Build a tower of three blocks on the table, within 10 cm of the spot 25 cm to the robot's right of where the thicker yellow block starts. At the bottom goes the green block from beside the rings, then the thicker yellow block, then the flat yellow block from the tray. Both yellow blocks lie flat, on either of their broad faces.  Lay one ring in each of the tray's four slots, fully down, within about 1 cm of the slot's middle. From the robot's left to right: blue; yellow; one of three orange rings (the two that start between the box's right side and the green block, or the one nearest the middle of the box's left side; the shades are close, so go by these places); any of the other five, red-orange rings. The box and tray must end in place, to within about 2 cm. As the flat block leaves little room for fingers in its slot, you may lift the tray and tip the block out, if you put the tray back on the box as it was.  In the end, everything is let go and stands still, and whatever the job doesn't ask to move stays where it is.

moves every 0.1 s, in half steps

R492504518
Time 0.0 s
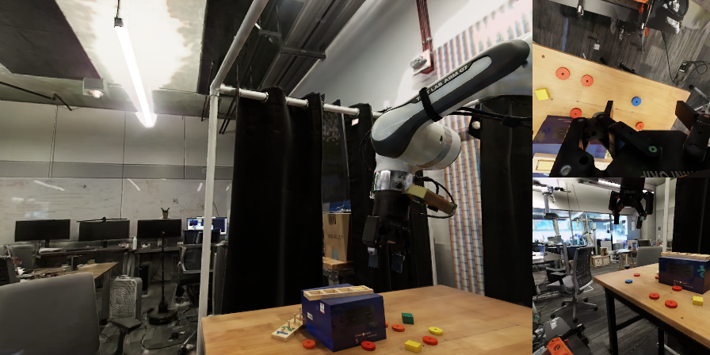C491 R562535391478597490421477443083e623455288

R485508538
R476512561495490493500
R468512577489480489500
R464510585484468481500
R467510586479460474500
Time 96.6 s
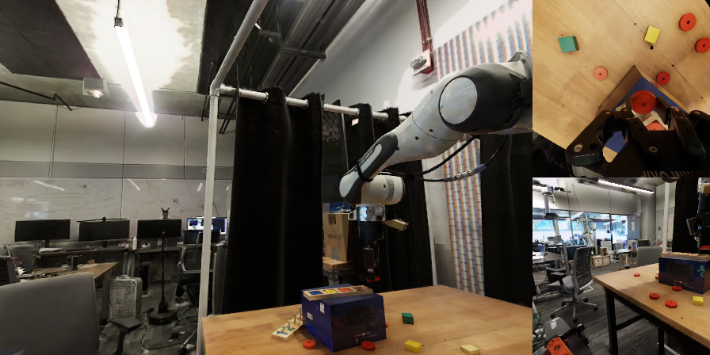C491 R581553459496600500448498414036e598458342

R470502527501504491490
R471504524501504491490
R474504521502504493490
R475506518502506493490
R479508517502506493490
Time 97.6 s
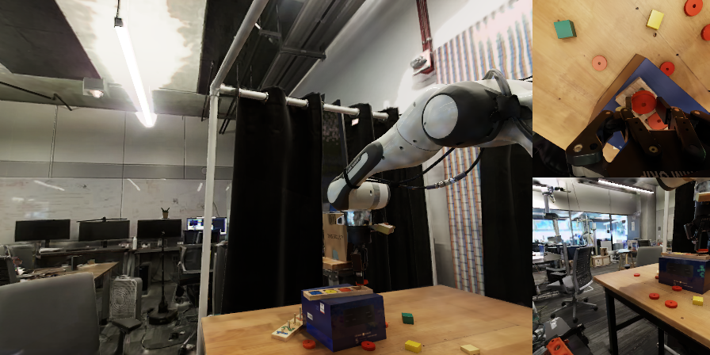C491 R574556463499600499448499414036e594462348

R490508506503506497490
R492506507503506497490
R492502507503504497490
R492500507503504497490
R492500507503504497490
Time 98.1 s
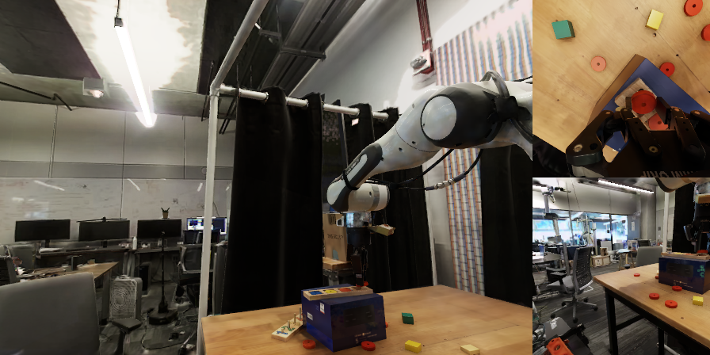C491 R574557463499600498448498414036e593462348

R492500507504504499490
R493500509503504497490
R497500508
R501500508
R504500505
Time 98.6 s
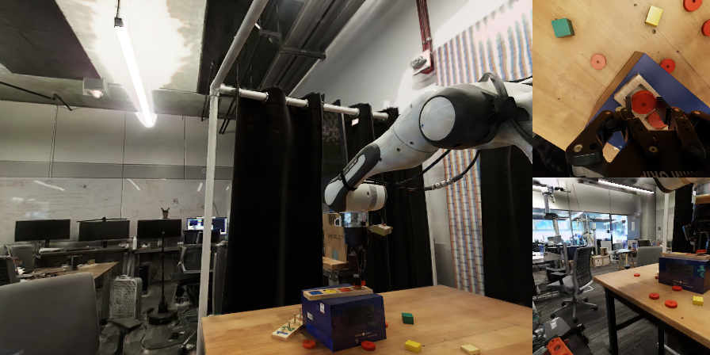C491 R572557463500600499447500415036e593462349

R505500502
R504500500
hold
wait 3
R500506500
R502512499
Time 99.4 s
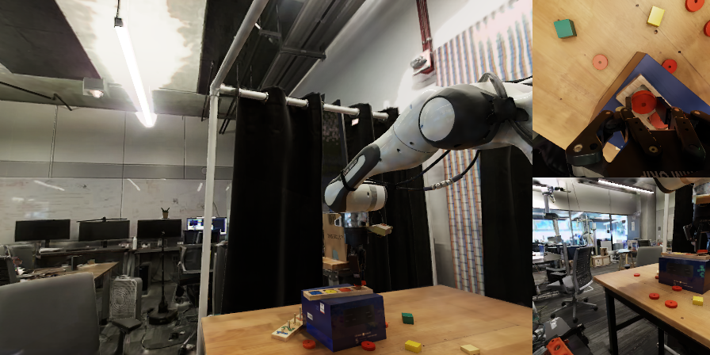C491 R573557464501600500447500415036e593462349

R502512499
R502514499
R499516498
R497514499
R496512500
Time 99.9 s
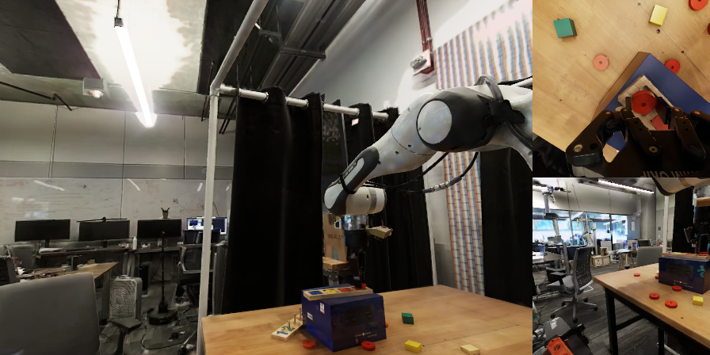C491 R573560465502600500447501416036e592463350

R493508498
R491506499
R493506498
R496508500
R496506500
R496506500
R496506500
R496506500
R496506500
R496506500
R496506500
R497506499
R497502499
R497500499
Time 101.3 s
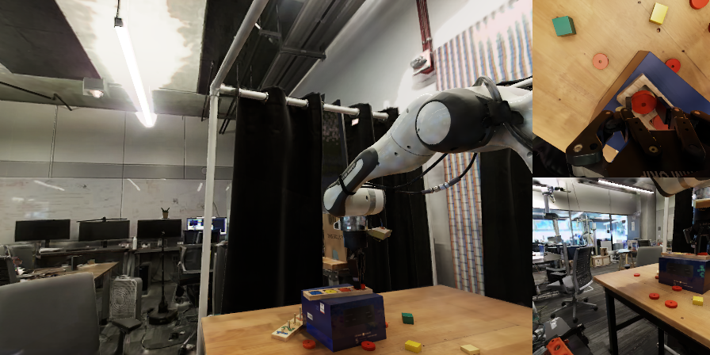C491 R572560465501600500447501415036e592463350

R496502501
R496502501
R498502501
R498504501
R498504501
R498504501
R498504501
R498504501
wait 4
R498504501501500502515
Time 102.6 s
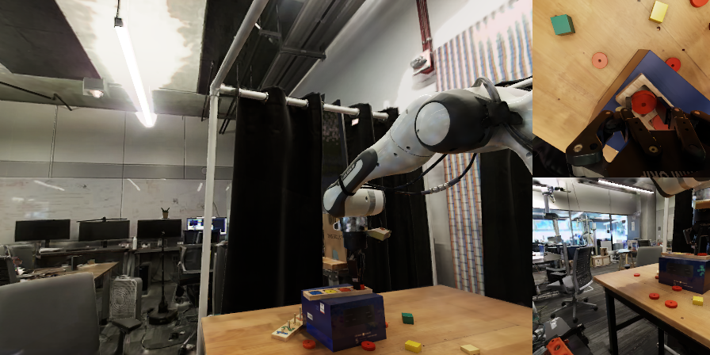C491 R572561465501600500447501415036e592463350

R498502501501500502515
R498502501501500502515
R499502498500500500509
R510484498
R520466501
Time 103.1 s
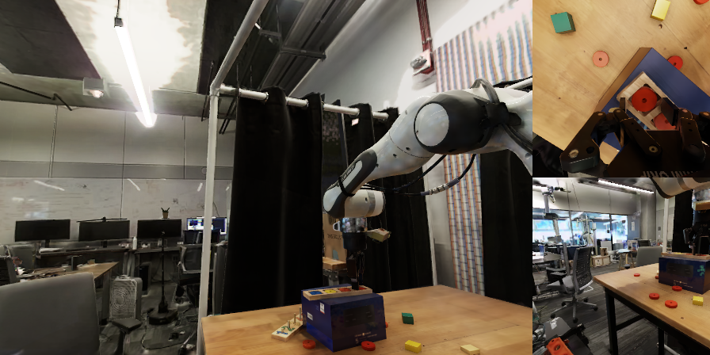C491 R572561466501600501446501416050e592464351

R544460509498498501500
R567454517
R583460521498492501500
R590470523496488501500
R589488524496484500500
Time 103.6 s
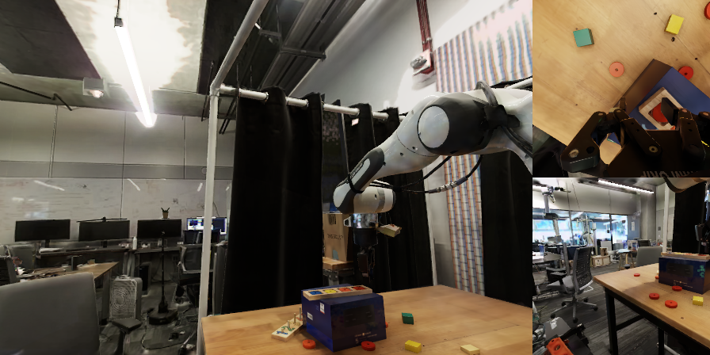C491 R584558470500600502446502416050e594464352

R584502523496484500500
R576520524496484500500
R570530524496484500500
R565538528498484501500
R562542532500484500500
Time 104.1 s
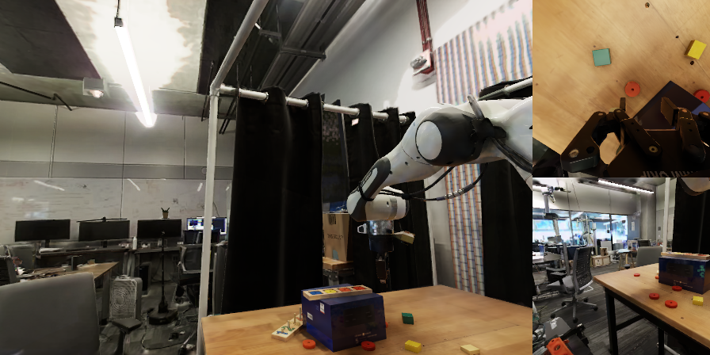C491 R598566473500600500452500413050e597467357

R560544533500484500500
R560544533500484500500
R561542534502484499500
R561540534502484499500
R543522528502486499500
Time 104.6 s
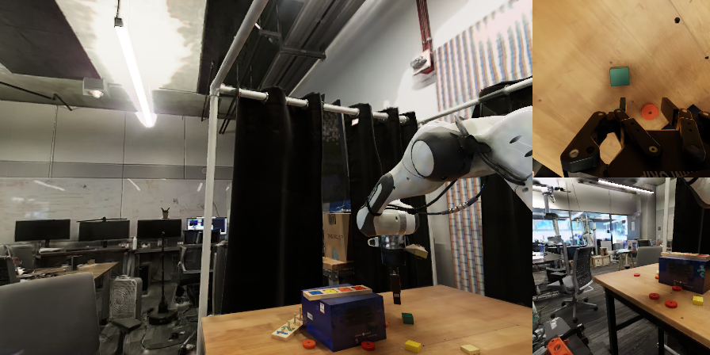C491 R609578477501600500456500410050e598472364

R538516526501488502500
R531510524501488502500
R525504520503490501500
R522504519503490501500
R520504518503492501500
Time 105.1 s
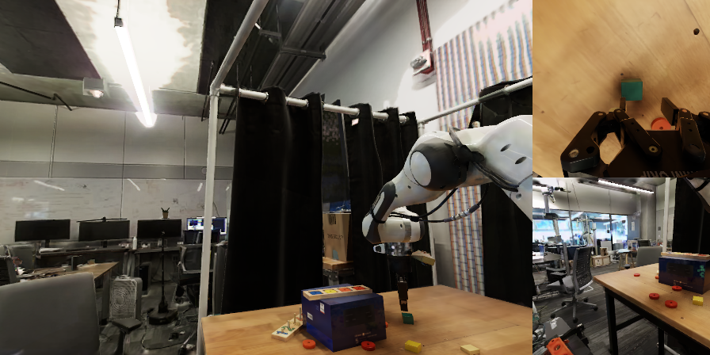C491 R614583479501600500459500409050e599476368

R515502516501492502500
R513502516501492502500
R510500515501492502500
R510500515503492501500
R507494512503492501500
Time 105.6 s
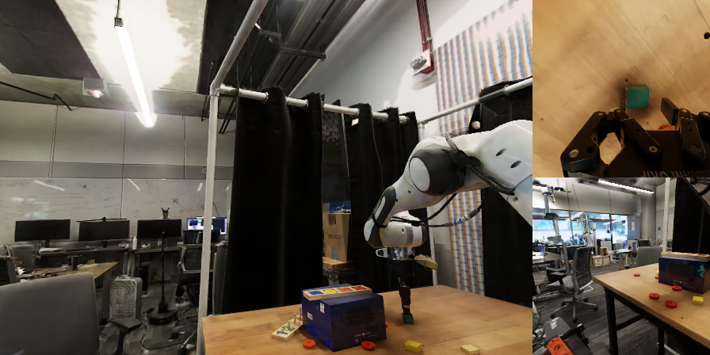C491 R616587480501600500459500409050e600478370

R504494511501492502500
R504496509501492502500
R504494509501492502500
R504490511503494501500
R502486512503494501500
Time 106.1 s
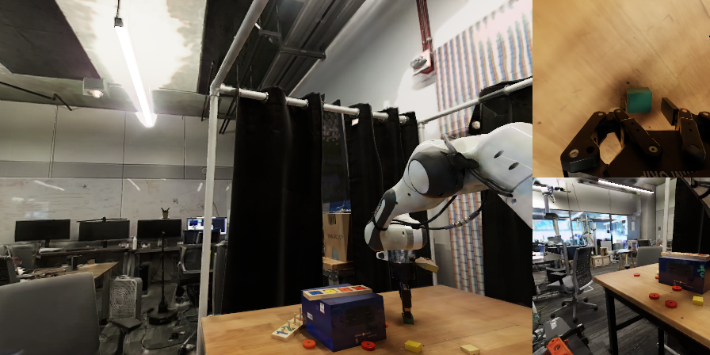C491 R617589480501600500459500409050e600479371

R502482510501494502500
R501480508501494502500
R501480508501494502500
R502484506501494502500
R500488500
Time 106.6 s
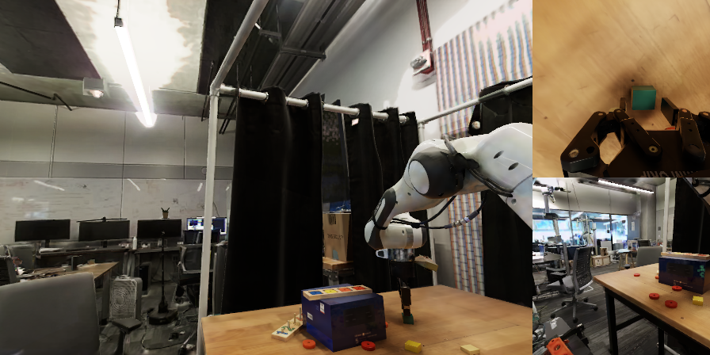C491 R617587482501600501461501408050e600479371

R499494496
R497496493
R498498494
R498498494
R499498496
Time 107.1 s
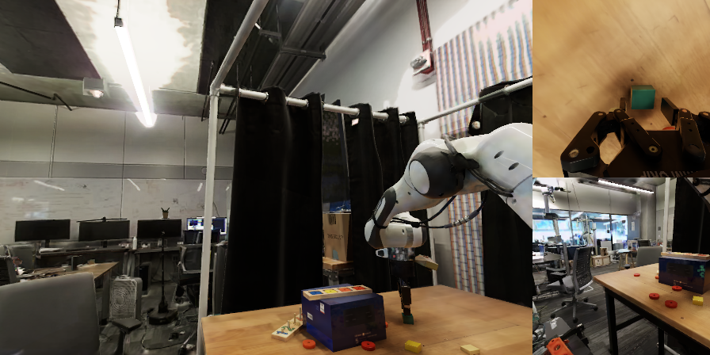C491 R617587482500600500462500407050e600479371

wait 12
R501510497
R501520497
R501526497
R501530502
R502530506
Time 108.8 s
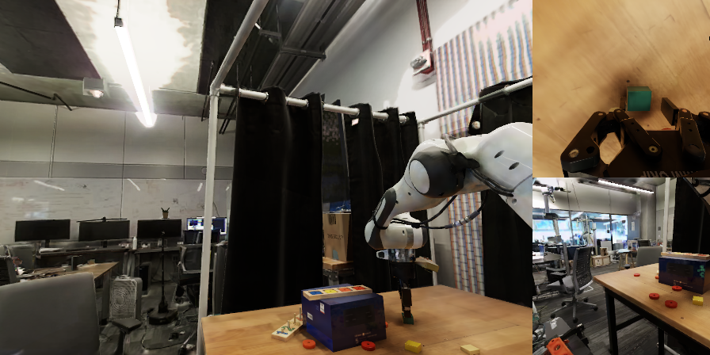C491 R616589480499600499462499408050e600479371

R504530509
R505526513
R506522515
R507520517
R507518517
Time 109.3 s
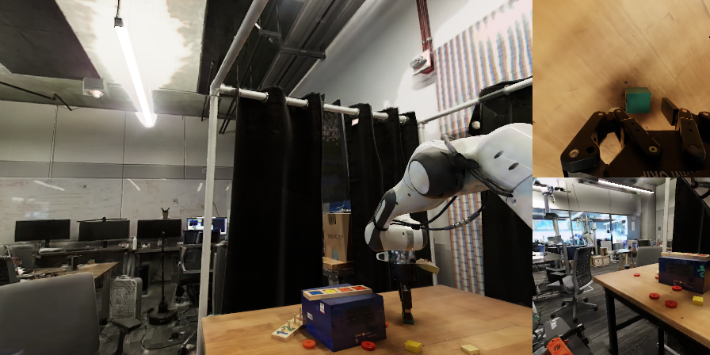C491 R616590480499600499462498408050e600479371

R507518517
R507516512
R504512509502500499460
R502504506500500500460
R500498504500500500460
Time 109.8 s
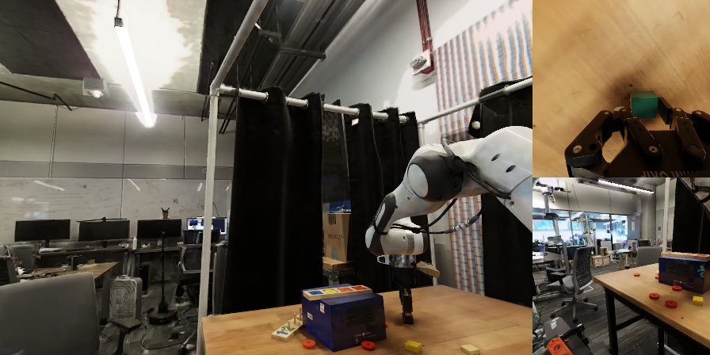C491 R617593481500600500462500408036e600480372

R500494504500500500462
R500494504500500500466
R500496504500500500466
R501498502500500500466
hold
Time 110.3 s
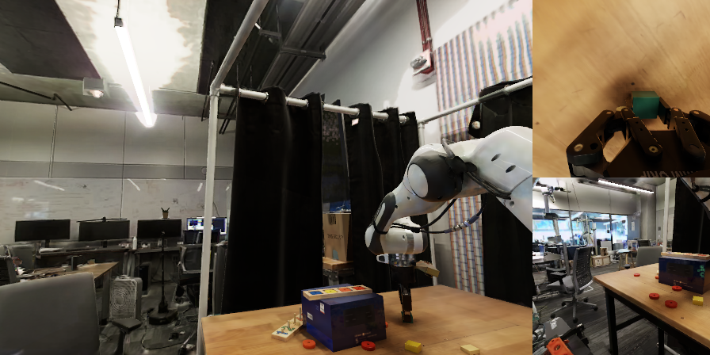C491 R617592482500600501462501408034e600480372

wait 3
R510486492
R520470486
R545462472498506501490
R563454458498510501490
R575458445498516501490
R577464434498518501490
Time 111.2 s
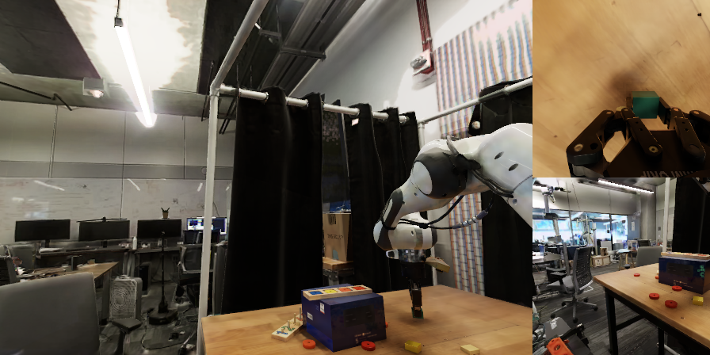C491 R627588480501600501457502410034e603478371

R575474423496520501490
R570482421497520503490
R569490424499522503490
R566494427499522503490
R544496442501516502490
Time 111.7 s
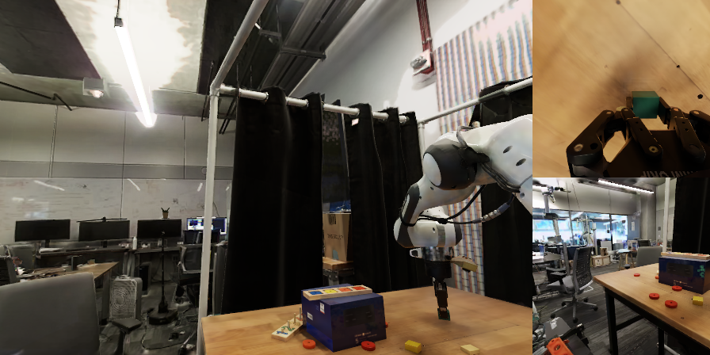C491 R643587471501600499447499415034e607475367

R536498449503512501490
R532500455503510501490
R523500461503508501490
R524502463503506501490
R521502466
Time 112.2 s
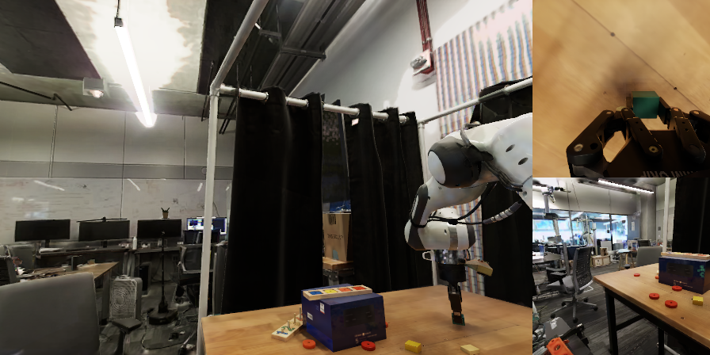C491 R650589466500600498442499418034e609474366

R517502467
R513502472
R510502475
R508502476
R505500479
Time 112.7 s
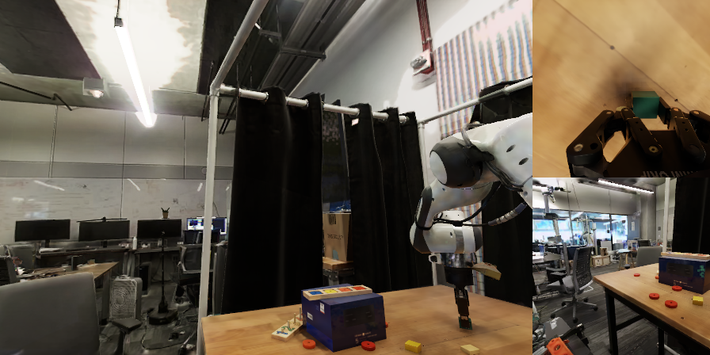C491 R653591464500600498442499419034e610474366

R503502480
R502506482
R500506483
R501502485
R499500487
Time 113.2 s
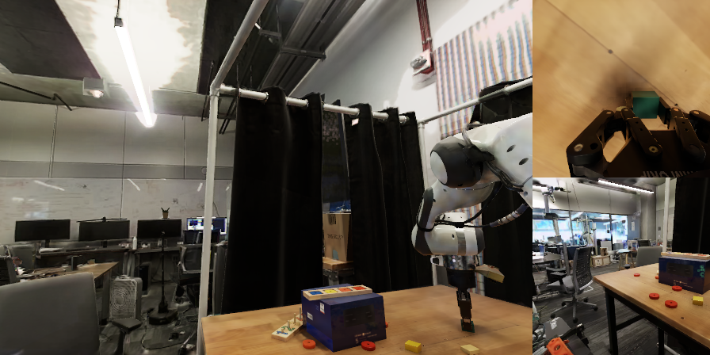C491 R654592463500600498442499419034e610474366

R499498487
R500498489
R500498489
R498496488
R498496488
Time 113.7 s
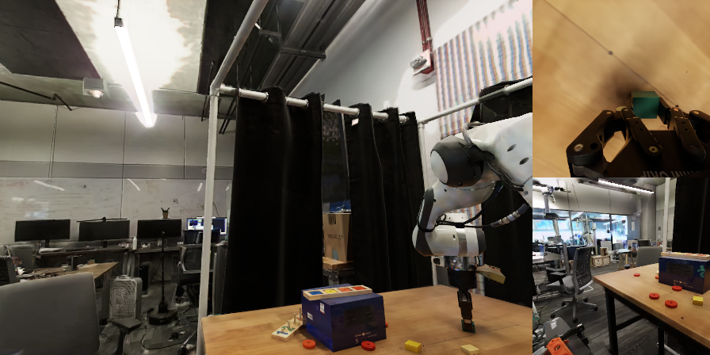C491 R654593462500600500442500419034e610473366

R496496489
R497496493
R497496497
R498496501
R499496503
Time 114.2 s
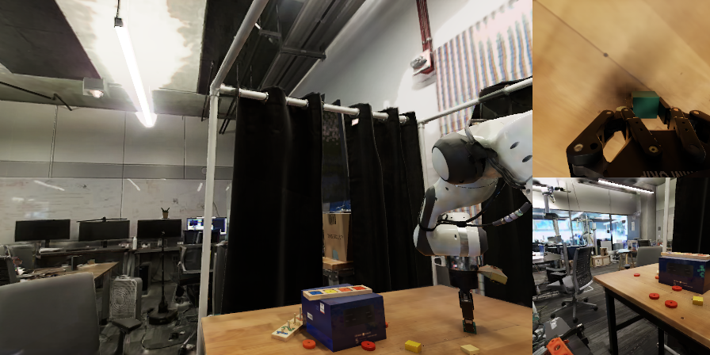C491 R654592461500600500442500419034e610472365

R499498503
R501498502
hold
hold
hold
R501500502500500500516
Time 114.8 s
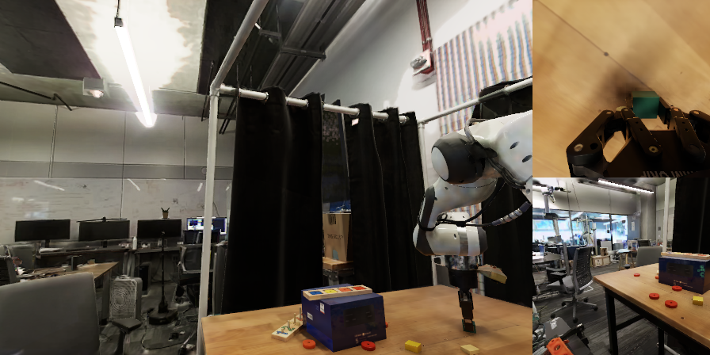C491 R654592461500600500442500419034e610472364

R501500502500500500516
R501500502500500500516
R501500502500500500510
hold
R501498502
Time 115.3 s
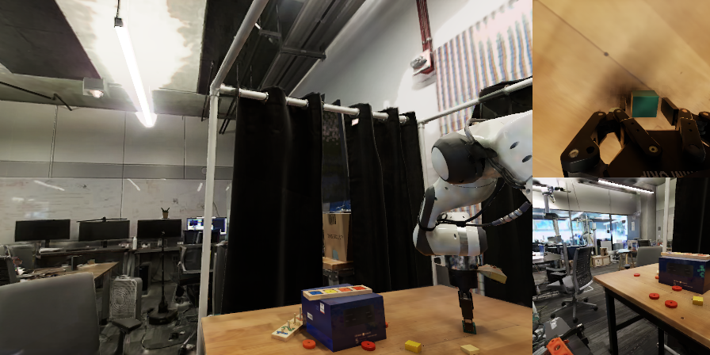C491 R654592461500600500442500419050e610472364

R501478502
R498458501
R480442493500502500494
R460430481497504499494
R440442467496508500500
R424458454496512500500
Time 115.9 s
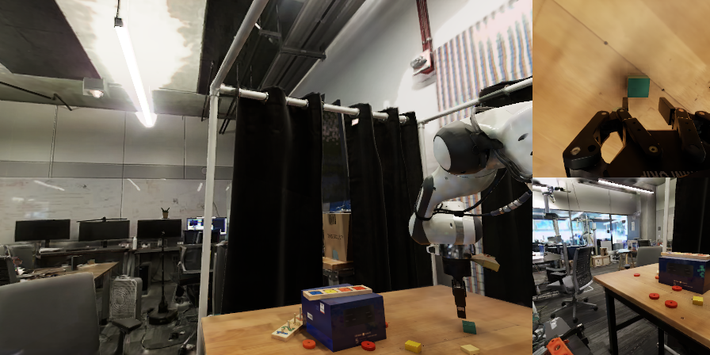C491 R649582462500600502441502419044e608468359

R417476446496514500500
R415488441496514500500
R417494442496516500500
R421496447497516497500
R425496450499516496500
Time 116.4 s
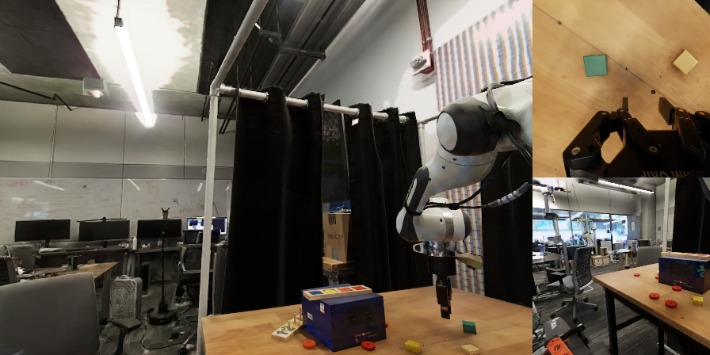C491 R632581454499600500436499423044e605462351

R425498452500516496500
R424500452501516497500
R424500452501516497500
R424502452501516497500
R424502454501514497500
